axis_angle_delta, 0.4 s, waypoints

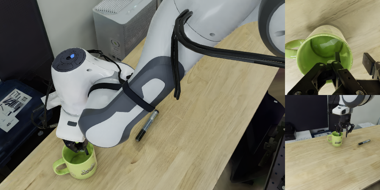R 623 46 82, -2 -1 -100, -50 -87 2, 46. Camera 294 363 862, 30 -55 -78, -88 -48 0

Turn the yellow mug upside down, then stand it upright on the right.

position: 0.6 0.2 -0.3; rotation: 0.53 -0.85 0.01 1.2; gripper: 0.0
